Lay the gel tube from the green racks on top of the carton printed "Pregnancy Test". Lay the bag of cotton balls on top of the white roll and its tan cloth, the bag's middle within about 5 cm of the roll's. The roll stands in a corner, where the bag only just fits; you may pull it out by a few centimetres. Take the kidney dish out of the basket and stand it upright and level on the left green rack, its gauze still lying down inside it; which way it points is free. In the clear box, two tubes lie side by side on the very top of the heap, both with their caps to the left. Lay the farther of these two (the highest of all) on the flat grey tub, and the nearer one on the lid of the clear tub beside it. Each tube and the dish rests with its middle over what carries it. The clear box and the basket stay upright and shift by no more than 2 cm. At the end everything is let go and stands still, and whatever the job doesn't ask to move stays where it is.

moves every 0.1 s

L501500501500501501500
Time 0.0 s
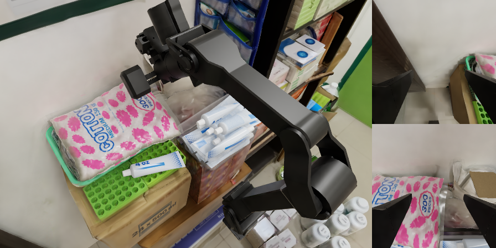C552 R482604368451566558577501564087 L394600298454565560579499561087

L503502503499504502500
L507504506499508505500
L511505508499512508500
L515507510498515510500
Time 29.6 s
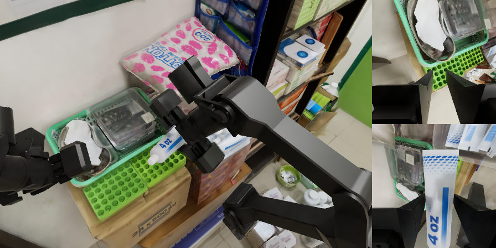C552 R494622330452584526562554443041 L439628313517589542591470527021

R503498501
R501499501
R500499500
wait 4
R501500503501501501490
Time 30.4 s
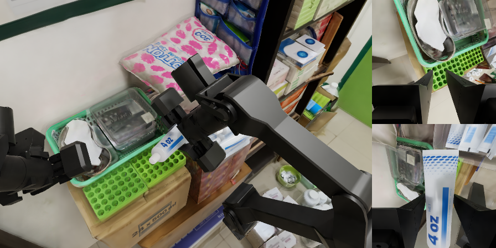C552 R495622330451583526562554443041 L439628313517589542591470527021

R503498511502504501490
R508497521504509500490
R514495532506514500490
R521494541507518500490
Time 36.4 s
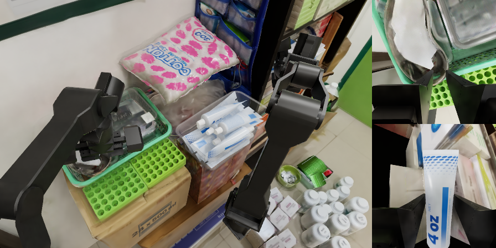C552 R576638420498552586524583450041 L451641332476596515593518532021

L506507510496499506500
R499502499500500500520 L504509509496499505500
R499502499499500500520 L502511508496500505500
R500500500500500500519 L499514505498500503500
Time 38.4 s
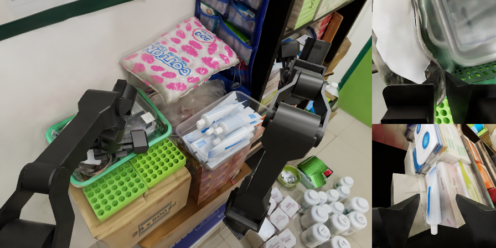C552 R580636409507553584518582446060 L450650336469595509591527532005

R504497490498504501500 L501486500
R505496490498504501500 L500486499
R505496490499505500500 L500485499
R502498494499503500500 L501491499
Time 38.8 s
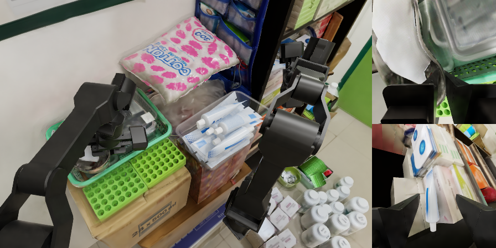C552 R582634405512555582514581443060 L450645336469595509591527531005

R503496493499503500500 L501490499
R504494491499503501500 L500488498
R504492489499504501500 L501486498
R504492489499504500500 L501487497
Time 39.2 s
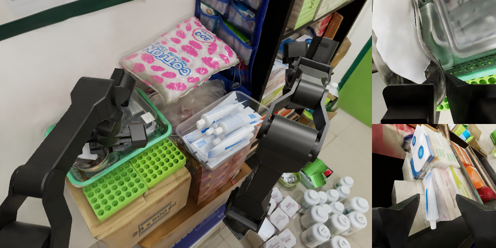C552 R583632402514557581511580442060 L451641335469595509591527531005

R503492489499504500500 L501487496
R503492489500503500500 L501486497
R503492489499504500500 L501486497
R503493489499504501500 L502486497
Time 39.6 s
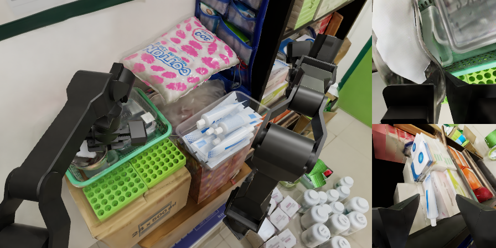C552 R584629397518558579508580440060 L451636334469595509591527531005

R502494494 L501491498
R502498498 L500496499
hold
hold
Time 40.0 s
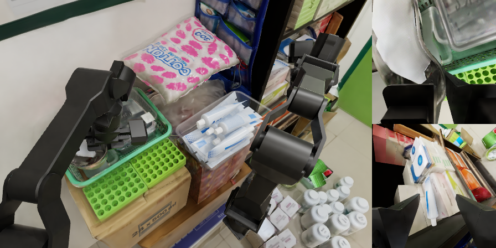C552 R585628396520558579506580440060 L452635333469595509591526531005

L499498501
hold
hold
hold
hold
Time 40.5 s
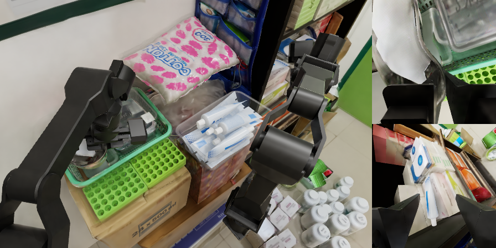C552 R585628396520558579506580440060 L452634333469595510591526531005

R498499495499500499472 L501500494500505500496
R497497489498500498472 L502499489500510500496
R496497486497500498486 L501500487500512500496
R495497486497499498508 L502499488500512500496
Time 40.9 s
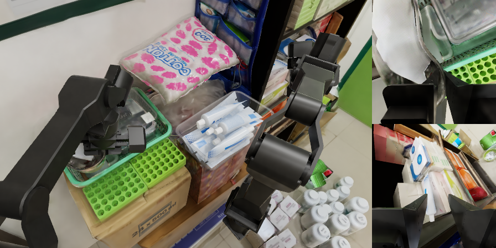C552 R583626392520560578508578438033 L452634329471595514594526520005

R495497487497499498500 L502499487500512500496
R496497487498500498500 L502500487500512500496
R496498486498500498500 L503499488500512500496
R495499486497500498500 L503500488500512500496
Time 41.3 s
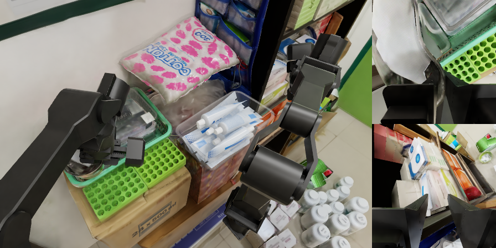C552 R581625387521561576511576436032 L453633324474595518596526504005

R495498486497499498500 L502499487500512500496
R495497487498499498500 L502499487500512500496
R495498487498500498500 L502499487500513500496
R495499486497500498500 L502500487500513500496
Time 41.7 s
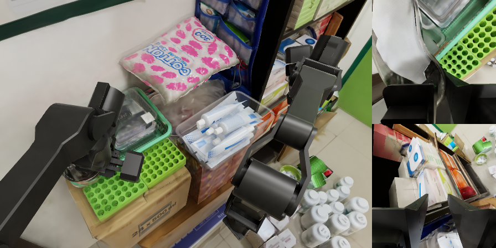C552 R579624382522563574513574434032 L454633319477595522596526487005

R495500486497500498500 L502500487500513500496
R495499486497499498500 L502501487500514499496
R495499486497499498500 L502501487500514499496
R495499486498500498500 L503501487500515500496
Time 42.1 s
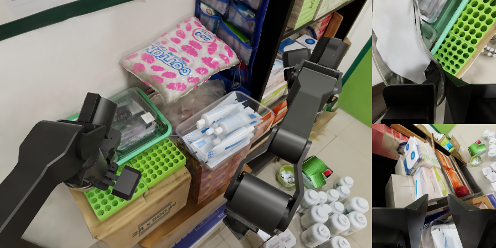C552 R577623376523565572516571431032 L455633313483595526592525469005

R494500487497499498500 L502501488500515500496
R493501487496498499500 L502502488500516500496
R491501489496497500500 L502503487500517500496
R489500491496497500500 L503502487501517500496
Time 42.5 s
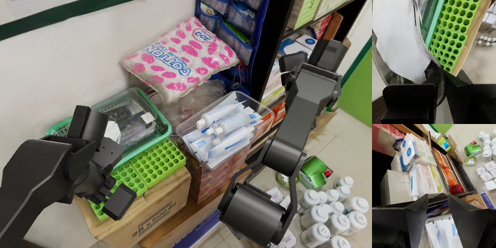C552 R574623371522569569518567428032 L456634308489595529582525449005

R487501494496495500500 L503503487500517500496
R486502496495494500500 L502503487500517500496
R486502499495493501500 L502504488500518499496
R485503500495493502500 L503504488501519499496
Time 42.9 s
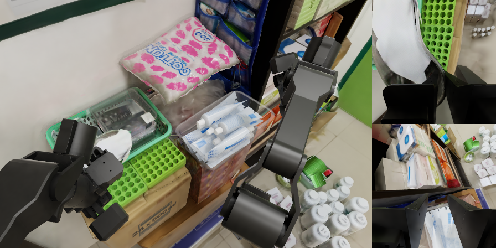C552 R569624370515573566524562426032 L457635303497595531568525431005

R486503501495493502500 L503504488500519500496
R485503501495493502500 L502505488500518500496
R485502500495493502500 L503506489500517499496
R485502500495494502500 L503507489500517499496
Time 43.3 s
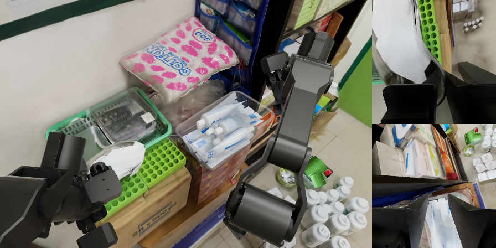C552 R563625370507578562529558424032 L458637298506595530549524416005

R485502500495494502500 L502509491500515500496
R485503499495493502500 L501510492500512500496
R486502498496493502500 L501512494500509500496
R485502498495493502500 L501512496500507500496
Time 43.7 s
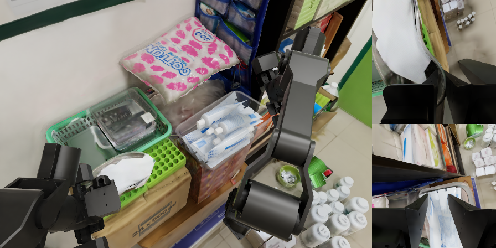C552 R557626369499582557534554423032 L458641294510595529535524409005

R485501499495493502500 L501513498500504500496
R486501498495493502500 L500513500
R485501497495493502500 L500514500
R486501497495493502500 L500513501
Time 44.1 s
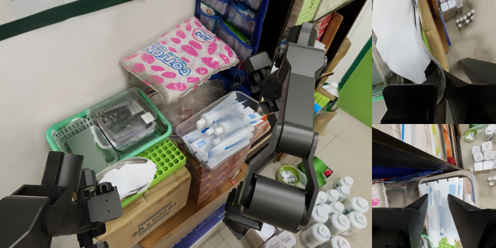C552 R551626368491586551540550423032 L458646294511595529532524409005

R491501498497496501500 L501509500
R492501498498497501500 L500507501
R491500498497496501500 L500508500
R491500497497496501500 L500508500
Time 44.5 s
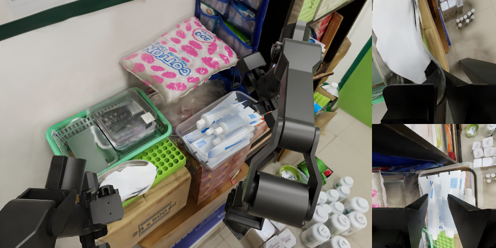C552 R547626367487587547543547423032 L458649294511595529532524409005

R492500497497496501500 L501506500
R492501498497496501500 L501504500
R492500498497496501500 L500504500
R493500498498497501500 L500503500
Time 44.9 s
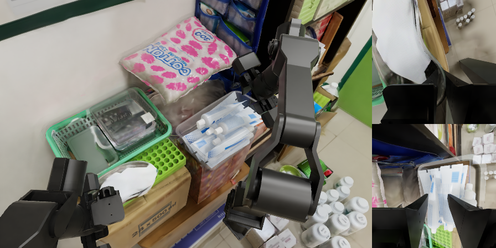C552 R544626366483589543546545424032 L458651294511595529532524409005

R494500498498497501500
R495500498498497501500
R495500498498497501500
R495500498
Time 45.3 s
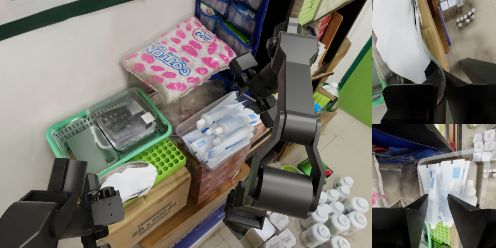C552 R542626365480590540549544424032 L458651294511595529533524409005

R495500498499498500500
R496500499499498500500
R496500498498498500500 L500500500500500500514
R496500499498498501500 L501500500501500500514
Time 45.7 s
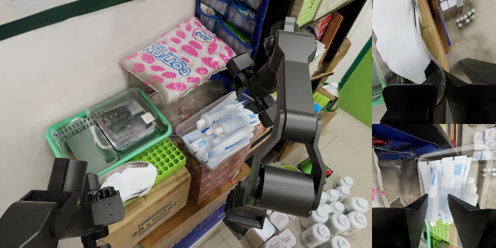C552 R540626365479590537550543425032 L458651294511595529533524409013

R496500499498497501500 L500500500500500500513
R496500498499497501500
R496500498499498500500
R495500498498498500500
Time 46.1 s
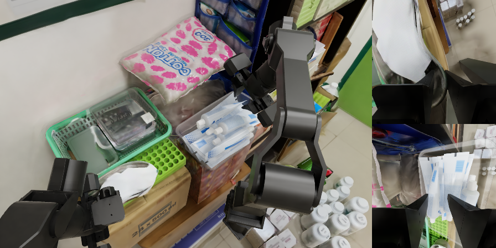C552 R539626364477591535553542426032 L458651294511595529532524409017

R496500498
hold
hold
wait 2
R498504503 L500496499
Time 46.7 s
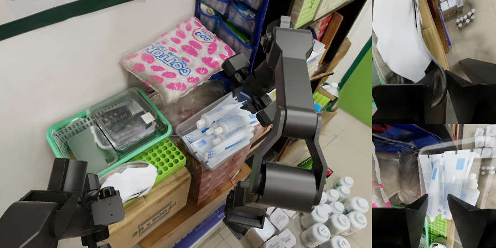C552 R538626364476591534553541426032 L458651294511595529532524409017

R496508505 L499491497
R495510506 L498488496
R495510506 L498487496
R496511506 L498488497
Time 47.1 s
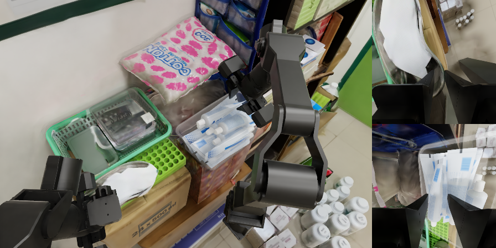C552 R536630366477591534553541426032 L458647293511595529533524409017

R496511505 L498488496
R496511505 L497488496501498499500
R496511505 L497488496501497499500
R496512505 L495490496500495498500
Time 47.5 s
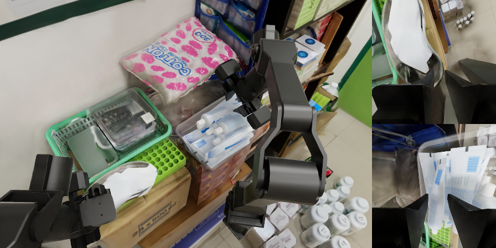C552 R535634368477591534553541426032 L456642291511595530535524410017

R497512505 L494489496500493498500
R497512504 L492490496500491497500
R497510504 L492491496500491497500
R497508503 L491492496500490497500
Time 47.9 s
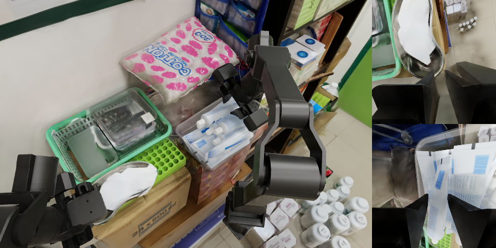C552 R534638370477591534553541426032 L454639290511594531546523414017

R498507502 L491492496500490497500
R499504501 L492492496500490496500
L491492496500489496500
R500500500500500501468 L491492496500489497540
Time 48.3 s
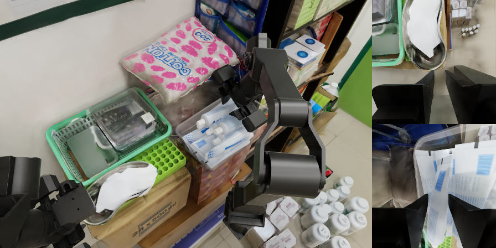C552 R533640370477591534553541426027 L450635289511594533560520423024

R500500500500500501468 L491492496500489497540
R499501500500499501478 L491492495500490497540
R500500500500500500480 L492492495501490496533
R500500500500500500480 L491491496501490497520
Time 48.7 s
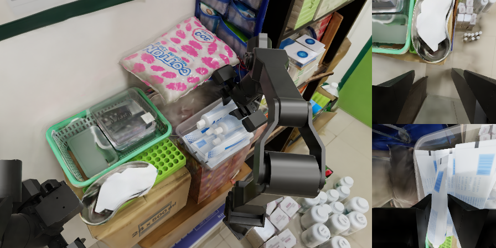C552 R533640370476591534553541426021 L446632287510593535571518432085

R500500500500500500480 L491491496500489497500
R501494499 L491491496500489497500
R501489498 L491492496500489496500
R502487496 L492492496500490496500
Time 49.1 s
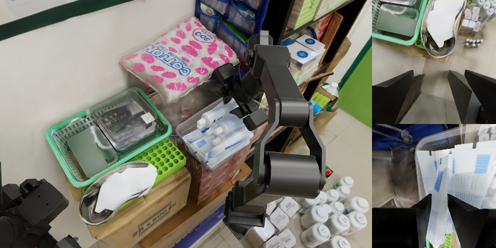C552 R533637370476591533553541426021 L442629286509593536582514444086

R502488496 L492492496500490497500
R503488495 L491492495501490497500
R504487494 L491491496501489497500
R504488494 L491491495500488496500
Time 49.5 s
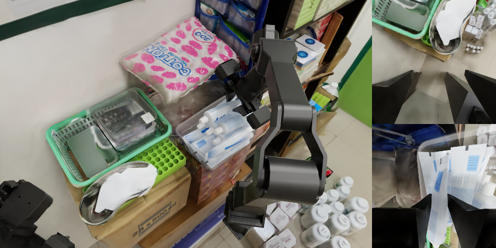C552 R535633368476591533553541426021 L439626284508592538589511457086

R503489493 L491490495500488496500
R503489493 L489491495500488496500
R503488494 L490490495500488496500
R504488494 L490491495500488496500
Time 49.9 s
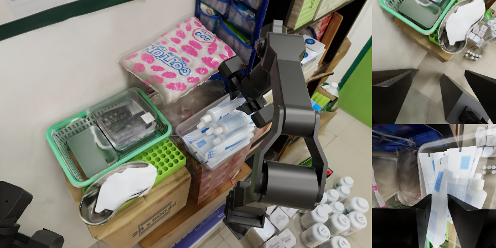C552 R536628365476591533553541426021 L434622282506592540596506473086

R503488494 L490490495500488496500
R503488493 L490491495500488496500
R504488493 L490490495500488496500
R502493496 L494495497500492498500
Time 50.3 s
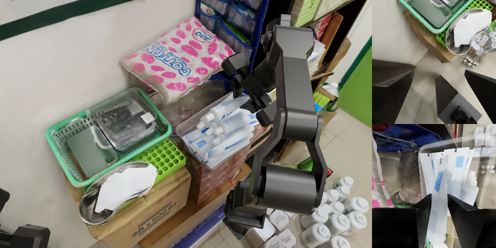C552 R538624363476591533553541426021 L430618280504591540599501488086

R501497499 L498498499
hold
hold
hold
R497500500500499500490
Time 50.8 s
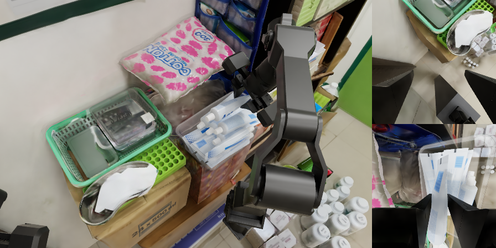C552 R537624362476591534553541426021 L430618280504591540599500490086

R490500499500495499490
R480501498499491499490
R471501496499487498490
R464501492499483498490
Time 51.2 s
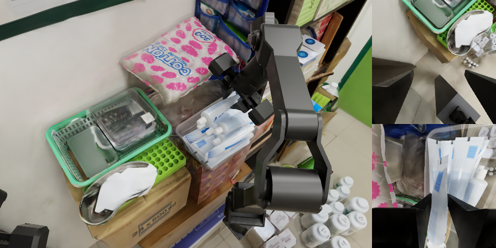C552 R529624361473592529564539434021 L430618280504591540599500490086

R458502488499480498490
R454502484500478498490
R452503479500476497490
R452503473500475497490
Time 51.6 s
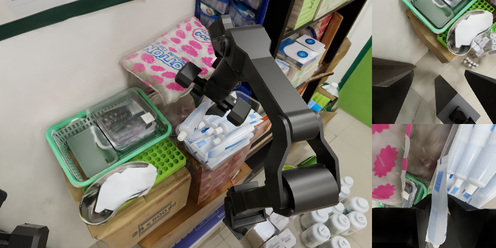C552 R510625354468593519583537458021 L430618280504591540599500490086

R454503469500474497490
R457503466500474496490
R462502464500476496490
R467502463500477497490
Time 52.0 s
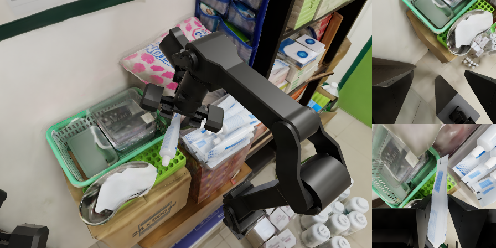C552 R494626340468594508594532490021 L430618280504591540599500490086

R473502464501479498490
R479502468501481498490
R484501472501485498490
R489501480501489499490
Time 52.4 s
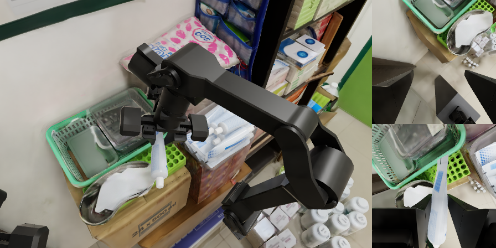C552 R486626328469595501594530514021 L430618280504591540599500490086

R493500488501493499490
R498500495
hold
hold
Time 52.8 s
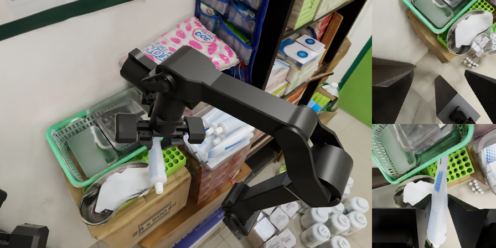C552 R485626326470595501594529518021 L430618280504591540599500490086

hold
hold
R498499502
R491496506501498500490
R481494511502494499490
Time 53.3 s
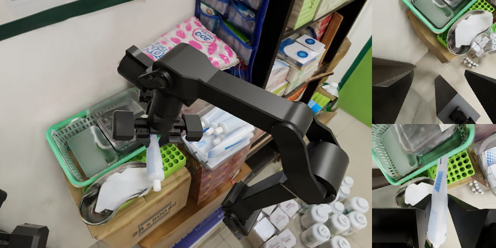C552 R483625328470595501594529519021 L430618280504591540599500490086

R471492516504491498490
R462493520505489496490
R455495521506488496490
R450500522507486496490
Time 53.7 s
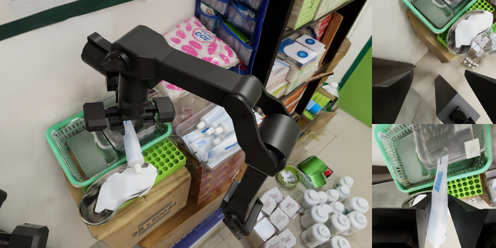C552 R467623336475597503591523536021 L430618280504591540599500490086

R446505521507485496490
R445511518506485496490
R447515515506486496490
R451519512506487496490
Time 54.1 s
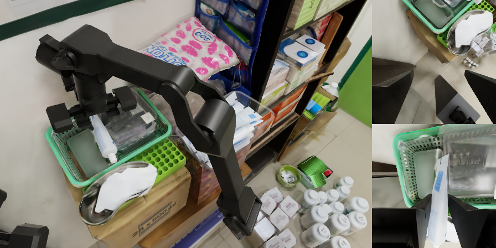C552 R446629343479598505582515555021 L430618280504591540599500490086

R457520508506488496490
R465520506505490497490
R474517504503492497490
R485510502502495498490
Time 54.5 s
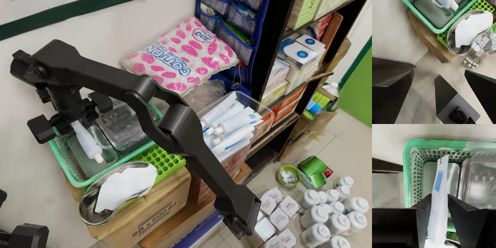C552 R433637345482598508574508566021 L430618280504591540599500490086

R494504500
hold
hold
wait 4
R499505501
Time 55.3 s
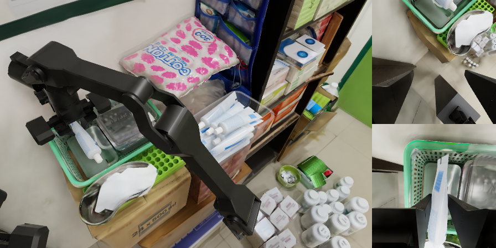C552 R432637345483598508574507567021 L430618280504591540599500490086

R498510501
R497513502499500500490
R497513502
R497513502
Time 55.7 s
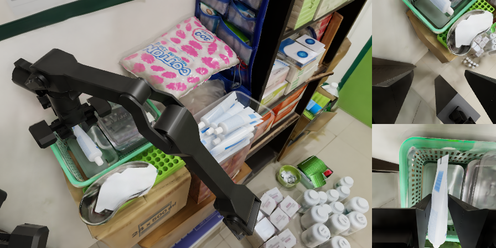C552 R431642346483598508574507567021 L430618280504591540599500490086

R498514502
R498513501499500500490
R498513501
R499512501
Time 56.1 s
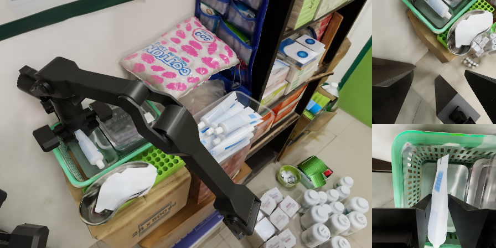C552 R431648346483598507574508567021 L430618280504591540599500490086

R500511501
R500509500
R499507500
R499502500
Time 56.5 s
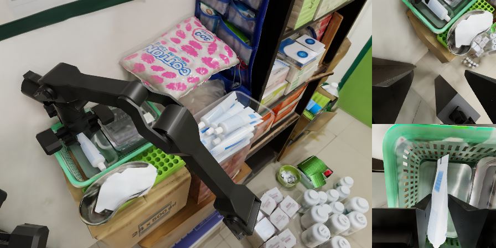C552 R431651347483598507574508567021 L430618280504591540599500490086

hold
R500501500500500499529
R500502500500500499529
R499500500500500500526
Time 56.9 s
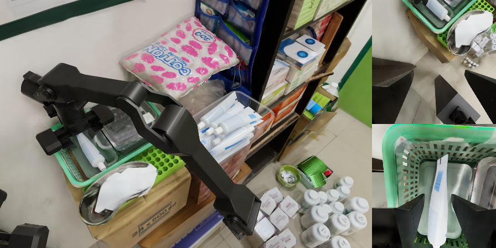C552 R431651347483598507574508567048 L430618280504591540599500490086

R500500500500500500505
hold
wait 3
R500494500
R500490499
